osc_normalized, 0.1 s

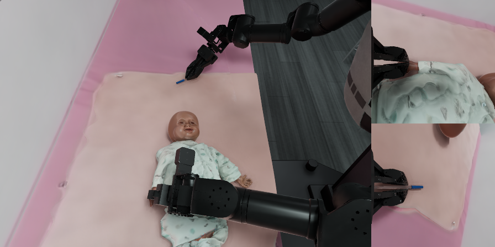R 547 -453 14, 65 41 -64, 52 -85 -1, 8. L 654 157 44, 46 -37 -81, -87 -3 -48, 0. Camera 536 522 855, 2 -64 -77, -100 -1 -1

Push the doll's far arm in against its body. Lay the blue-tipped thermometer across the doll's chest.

[0.000, 0.001, 0.062, 0.000, 0.000, 0.000, 1.00, -0.019, 0.007, 0.060, 0.013, 0.011, -0.005, 1.00]
